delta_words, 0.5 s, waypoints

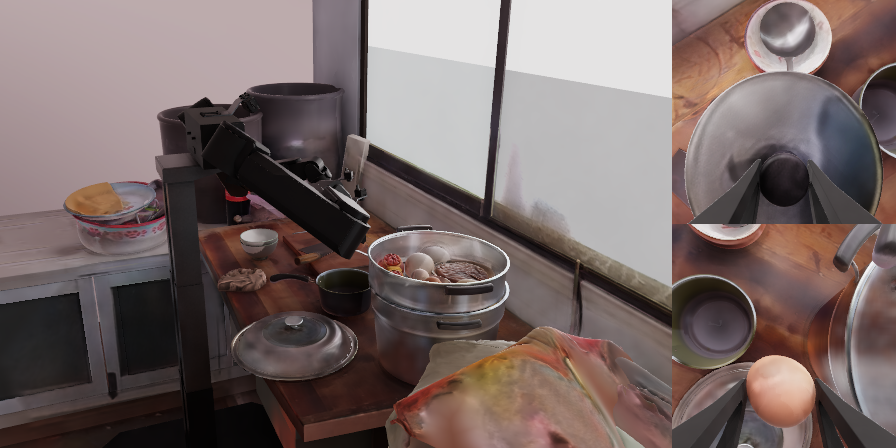R 55 642 1641, 43 88 22, 70 -17 -70, 50. L 13 683 2011, 52 85 -11, -23 1 -97, 34. Camera 923, 0 34 94, 100 0 0

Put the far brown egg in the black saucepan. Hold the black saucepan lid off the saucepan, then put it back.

R right 4 down 54 away 42 tipaway 8 cw 8 tipleft 7 close 4 L left 3 down 4 near 1 tipaway 0 close 5
